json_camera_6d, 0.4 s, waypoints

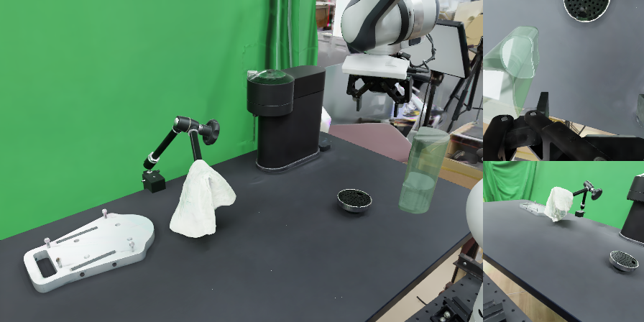R 342 -122 984, 15 79 59, -84 -21 50, 83. Camera 596, 0 -89 -46
{"arm": {"position": [0.342, -0.122, 0.984], "rotation": [-0.522, 0.570, -0.635, -0.840, -0.213, 0.499], "gripper": 0.083}}

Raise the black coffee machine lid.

{"arm": {"position": [0.178, -0.134, 1.006], "rotation": [-0.527, 0.738, -0.422, -0.798, -0.259, 0.544], "gripper": 0.084}}
